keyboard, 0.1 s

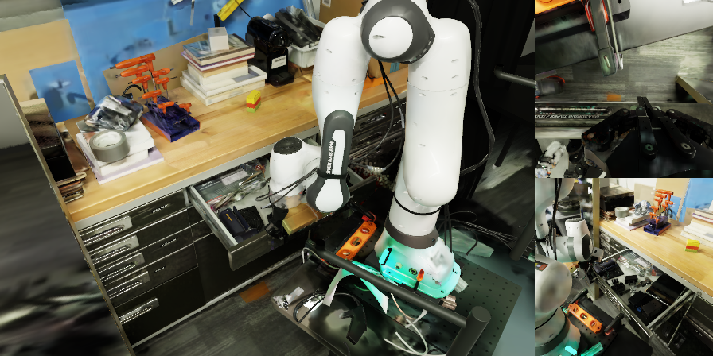R 45 909 764, 0 100 -1, -83 0 -56, 0. Camera 1162, 0 66 75, 100 0 0

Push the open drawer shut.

-
